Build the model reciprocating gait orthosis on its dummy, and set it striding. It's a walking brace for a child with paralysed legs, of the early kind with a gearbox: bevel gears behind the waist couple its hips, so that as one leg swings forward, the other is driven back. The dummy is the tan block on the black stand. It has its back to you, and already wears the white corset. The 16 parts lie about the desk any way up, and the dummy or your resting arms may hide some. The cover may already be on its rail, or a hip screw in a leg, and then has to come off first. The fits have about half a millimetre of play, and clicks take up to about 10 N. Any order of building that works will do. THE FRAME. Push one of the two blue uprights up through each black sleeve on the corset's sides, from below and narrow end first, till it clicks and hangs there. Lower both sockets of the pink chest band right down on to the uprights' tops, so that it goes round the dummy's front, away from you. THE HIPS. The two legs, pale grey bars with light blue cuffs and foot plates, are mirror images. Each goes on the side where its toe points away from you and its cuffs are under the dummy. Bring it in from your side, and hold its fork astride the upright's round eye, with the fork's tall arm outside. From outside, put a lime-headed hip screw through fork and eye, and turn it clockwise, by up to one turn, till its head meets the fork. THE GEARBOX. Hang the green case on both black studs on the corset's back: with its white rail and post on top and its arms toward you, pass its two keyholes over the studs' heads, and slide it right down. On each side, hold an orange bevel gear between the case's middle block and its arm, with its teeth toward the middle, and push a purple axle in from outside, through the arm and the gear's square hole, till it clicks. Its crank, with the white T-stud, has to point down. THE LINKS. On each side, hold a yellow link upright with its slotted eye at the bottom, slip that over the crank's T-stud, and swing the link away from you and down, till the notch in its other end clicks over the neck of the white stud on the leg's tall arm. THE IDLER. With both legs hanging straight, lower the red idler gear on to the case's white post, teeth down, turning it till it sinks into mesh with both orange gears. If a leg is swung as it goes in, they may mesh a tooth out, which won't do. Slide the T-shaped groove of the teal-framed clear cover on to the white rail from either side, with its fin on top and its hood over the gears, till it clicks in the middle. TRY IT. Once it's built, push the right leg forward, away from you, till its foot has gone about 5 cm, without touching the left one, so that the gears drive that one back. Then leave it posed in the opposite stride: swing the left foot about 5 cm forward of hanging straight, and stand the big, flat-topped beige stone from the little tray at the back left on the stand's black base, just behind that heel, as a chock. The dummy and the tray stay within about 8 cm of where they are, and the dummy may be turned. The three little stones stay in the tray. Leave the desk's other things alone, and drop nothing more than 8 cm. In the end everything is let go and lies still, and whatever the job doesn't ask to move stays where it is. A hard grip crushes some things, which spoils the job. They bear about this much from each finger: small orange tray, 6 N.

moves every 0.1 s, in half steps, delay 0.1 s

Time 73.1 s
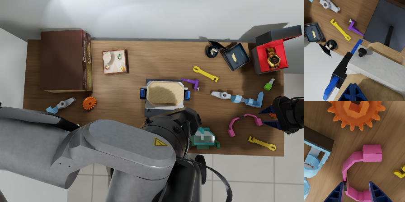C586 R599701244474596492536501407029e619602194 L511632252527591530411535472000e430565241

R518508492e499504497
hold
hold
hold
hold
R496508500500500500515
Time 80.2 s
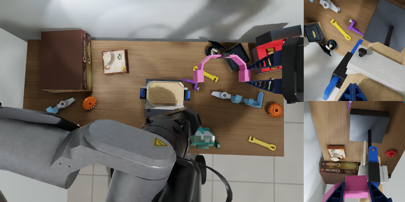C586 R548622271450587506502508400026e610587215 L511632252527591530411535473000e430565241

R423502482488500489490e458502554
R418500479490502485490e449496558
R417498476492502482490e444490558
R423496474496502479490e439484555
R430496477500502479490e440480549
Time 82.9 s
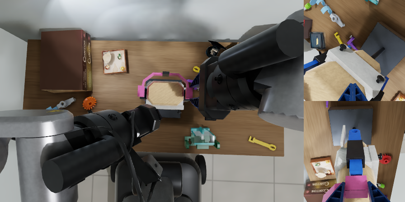C586 R519626262474597501495500400026e593577232 L496629248549586513426549453000e399572226

Re507482492 L473494503488488489500e463522468
L474494506487486486500e464554475
L471496507487486486500
L476498505488488489500
L478498506488488489500
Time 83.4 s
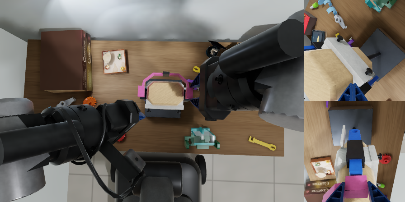C586 R519626261474597502495500400026e593575232 L489627249556582510437551441000e391583219

L476498509488486489500e485562478
L476500509489484487500
Re503484495 L477500508490486490500
Re504484493 L476504509489486491500e489538475
L475504511490484490500e490536473
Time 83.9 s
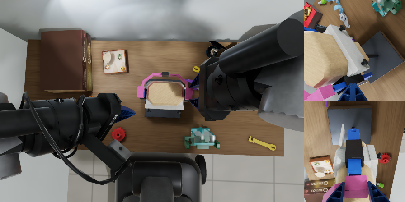C586 R519626261474597501495500400026e593573231 L483627251562577510449550430000e387594213

L475506511490484490500
L475508511491484492500
L474510513492482493500
L473510510492482493500e496534475
L474512509491484495500e498542478
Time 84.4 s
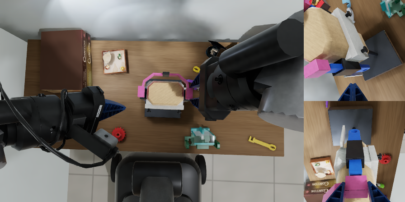C586 R519626261474597501495500400026e594573231 L476629254566574514464547419000e384599206

L478512510492484493500
L483510509494488494500
L483512506494488494500
L480514507495484497500e502530480
L477518508493482496500e503536479
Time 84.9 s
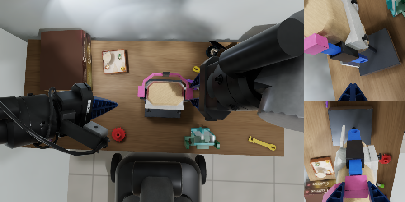C586 R519626261474597501495500400026e594572231 L471632257566572519477544413000e383605201

L481516505494486494500
Re502490497 L481514505495488497500
Re503490495 L484516505495486497500
L482520504495484497500e502524476
L481522501495484497500e505528475
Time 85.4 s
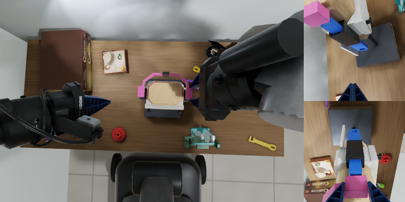C586 R519626261474597501495500400026e594571231 L466636258566571524490541409000e383610195

L481520501495484497500
L481520501495486497500
L482522499497486498500
L482524499496486500500
L483524497496486500500
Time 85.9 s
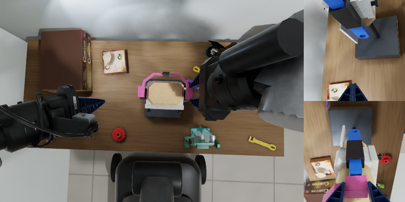C586 R519626261474597501495500400026e594571231 L460642258563572531504537407000e383615187

L485522498497484498500
L484522496495486497500
L489518496496490500500
L489518496497490501500
L488522493498488499500e508518474
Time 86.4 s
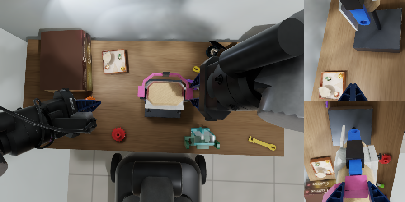C586 R519626261474597501495500400026e594571231 L457647258559572535513534407000e384617182

L486524492496486500500e507518472
L487524490494486499500
L489522491496488500500
L491520492498490499500
L494514494498492499500
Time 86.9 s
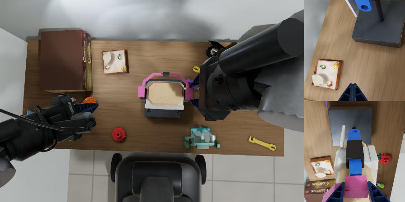C586 R519626261474597501495500400026e594571231 L453653256555573539524532408000e385619176

L494514494497492501500
L494514494497494501500
L496514491498494499500
L497512494498494499500
L497512494498494499500
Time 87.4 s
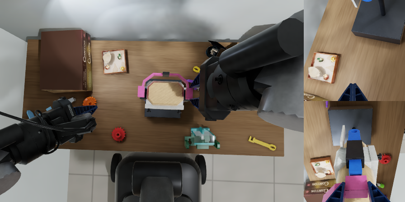C586 R519626261474597501495500400026e594571231 L451656255552574541529530409000e386621172

L497510494498494499500
L497510494
L498508496498496499500
L498508496
L498508495498496499500
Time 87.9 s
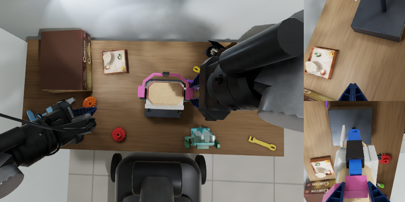C586 R519626261474597501495500400026e594571231 L450658253551575542533529410000e386622169

L498508495497496501500
L498508496497496501500
L498508495500496500500
L497510494498496499500
L498510495498496499500
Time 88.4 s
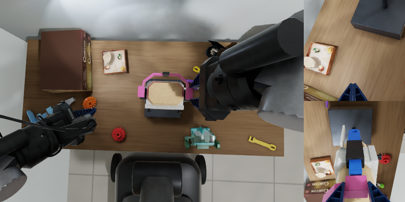C586 R519626261474597501495500400026e594571231 L449660252549576543535528411000e387622167

L498508496498494499500
L500506496
L501502498
L501502498
hold
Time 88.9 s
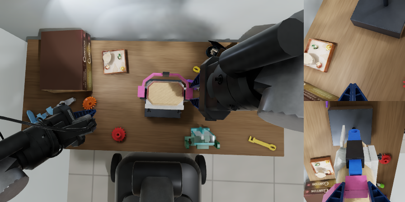C586 R519626261474597501495500400026e594571231 L449662252548576544538527412000e388623166

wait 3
R500504500
R502508501
R502510501
R502512501
R500512500
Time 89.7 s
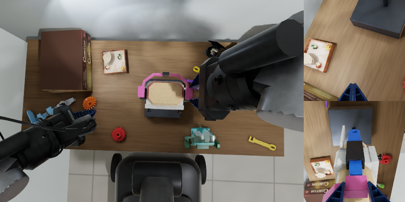C586 R519628261474597501495500400026e594572231 L449662252548576544538527412000e388623166

R501512498
R501510498
R502512501
R502510501
R500510500
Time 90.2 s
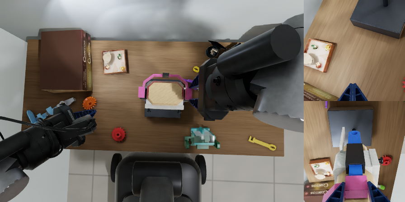C586 R519630261474597501495500400026e594573231 L449662252548576544538527412000e388623166

R500510500
R500510500
R500510500
R500512500
R500508500
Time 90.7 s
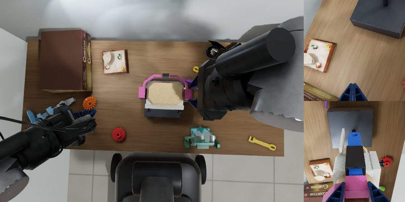C586 R519632261474597501495500400026e595573231 L449662252548576544538527412000e388623166

R500504500
hold
hold
hold
R500502500500500500519
R500500500500500500519
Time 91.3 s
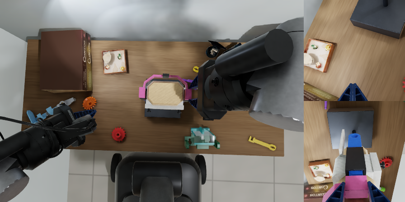C586 R519632261474597501495500400030e595574231 L449662252548576544538527412000e388623166

R500500500500500500513
hold
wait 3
R503488499
R505478498
R506472501
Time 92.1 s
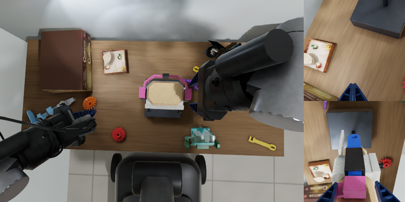C586 R520631261474597501496500400043e595573230 L449662252548576544538527412000e388623166

R508470502
R508470502
R508468502
R506468501
R506468501
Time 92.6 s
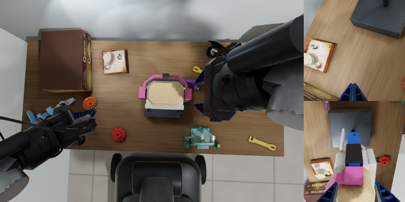C586 R521624261475597501495500400043e595570229 L449662252548576544538527412000e388623166

R506472501
R503482502
R501492503
hold
hold
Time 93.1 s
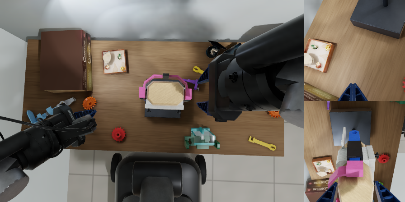C586 R522621261474597501495500400043e596570229 L449662252548576544538527412000e388623166

hold
R505506503499504502500e506506497
R517526507498516499500e514520496
R533556512495534497500e520538493
R542578510493546496500e528554488
R552590509491552495500e530562483
R555592504491554495500e532564477
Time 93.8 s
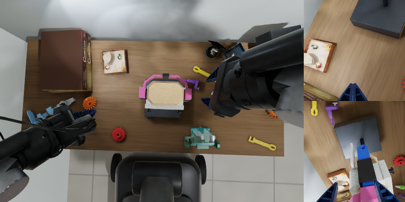C586 R531635265478597506463497407043e600578226 L449662252548576544538527412000e388623166

R556588499493554496500e532560472
R550576496495548497500e528552470
R541560493497538498500e521540475
R525538493498524499500e514526483
R510516494498508499500e504510493
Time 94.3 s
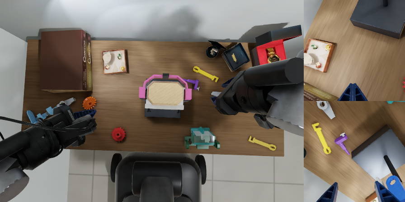C586 R542652264484598510430496428043e606590221 L449662252548576544538527412000e388623166

hold
hold
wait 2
R500504500500502500500e500504500
R500514504502506501500e502514497
R501530507502512504500e503532490
